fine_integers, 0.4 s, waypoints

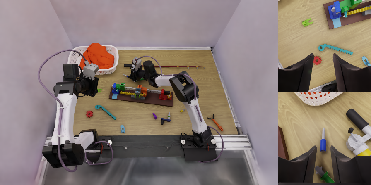R 470 96 37, 48 81 -34, 83 -54 -11, 28. L 249 291 213, 60 -26 -76, -40 -92 0, 41. Camera -183 49 938, 49 -1 -87, -1 -100 1
46962,9603,3655,-19334,-9502,-12702,2844,24860,29134,21285,27583,-5697,10206,4103

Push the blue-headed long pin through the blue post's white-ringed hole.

47177,10600,2455,-19496,-9342,-12665,2900,24807,29124,21268,27632,-5773,10103,4178
